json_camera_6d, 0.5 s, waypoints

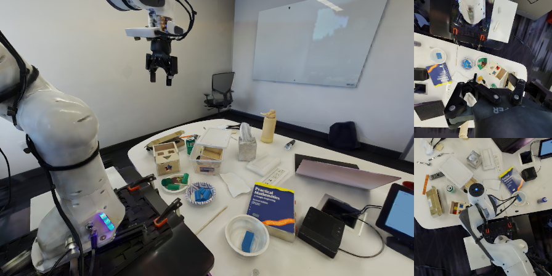R -181 -210 652, -12 92 38, -81 -31 49, 87. Camera 631, -2 -90 -44
{"arm": {"position": [-0.181, -0.210, 0.652], "rotation": [-0.571, 0.251, -0.782, -0.812, -0.313, 0.493], "gripper": 0.087}}

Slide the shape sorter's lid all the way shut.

{"arm": {"position": [-0.186, -0.152, 0.687], "rotation": [-0.785, 0.235, -0.573, -0.618, -0.367, 0.695], "gripper": 0.042}}
